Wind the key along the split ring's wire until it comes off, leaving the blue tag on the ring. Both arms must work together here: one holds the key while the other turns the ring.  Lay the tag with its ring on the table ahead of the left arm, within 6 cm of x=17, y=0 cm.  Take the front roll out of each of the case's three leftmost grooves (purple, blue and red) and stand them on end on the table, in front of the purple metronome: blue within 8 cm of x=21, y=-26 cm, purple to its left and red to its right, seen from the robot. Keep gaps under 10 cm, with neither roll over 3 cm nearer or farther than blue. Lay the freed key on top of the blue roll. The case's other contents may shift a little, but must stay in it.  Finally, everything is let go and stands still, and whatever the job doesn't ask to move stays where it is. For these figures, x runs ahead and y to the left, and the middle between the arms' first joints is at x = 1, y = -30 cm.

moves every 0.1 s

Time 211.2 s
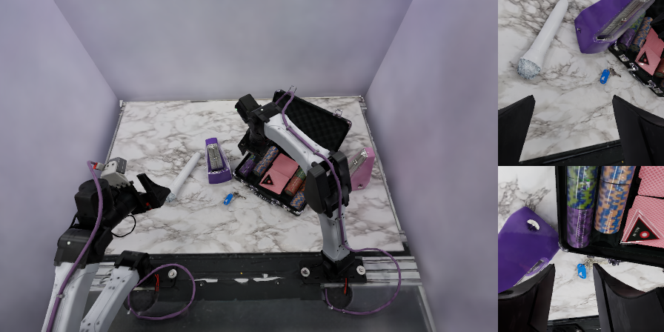C560 R496696376495597525585518450040 L428673333527550582589455497084

R484529493477504494500
R491518489483503495500
R495514487485502496500
R497510488487502497500
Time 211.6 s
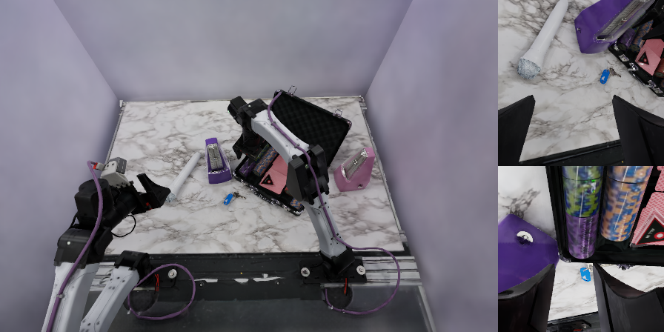C560 R492704377499599510583507445040 L428673333527550582589455497084

R495509492488501498500
R498509491490501498500
R502510489490501497500
R504507489491501498500
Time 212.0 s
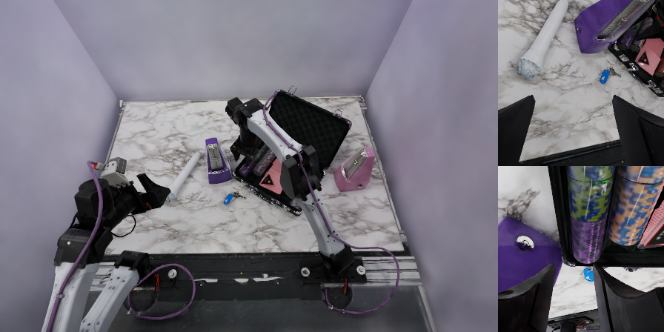C560 R490708377499600503583503445040 L428673333527550582589455497084

R503504494493501499500
R503506495493501499500
R503505495494500498500
R504505494494500498500
